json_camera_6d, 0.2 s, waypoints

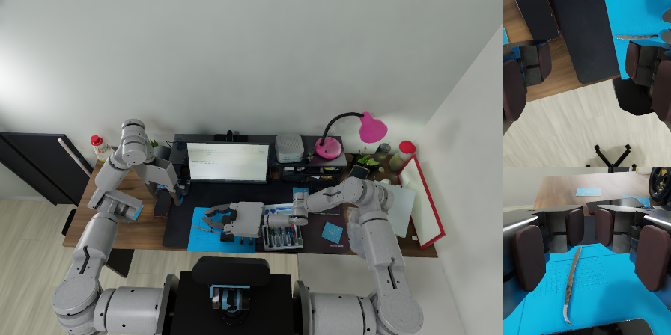R -218 234 1329, -94 2 34, 21 -78 60, 23. L -363 134 1225, -1 57 82, 94 30 -19, 92. Camera 1334, 1 -57 -82
{"right": {"position": [-0.218, 0.234, 1.329], "rotation": [-0.276, -0.631, -0.725, 0.206, -0.776, 0.596], "gripper": 0.023}, "left": {"position": [-0.363, 0.134, 1.225], "rotation": [0.353, -0.767, 0.536, 0.935, 0.296, -0.193], "gripper": 0.092}}

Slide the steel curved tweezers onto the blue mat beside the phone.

{"right": {"position": [-0.206, 0.161, 1.296], "rotation": [-0.280, -0.628, -0.726, 0.210, -0.778, 0.592], "gripper": 0.024}, "left": {"position": [-0.363, 0.134, 1.225], "rotation": [0.352, -0.769, 0.534, 0.936, 0.294, -0.195], "gripper": 0.093}}
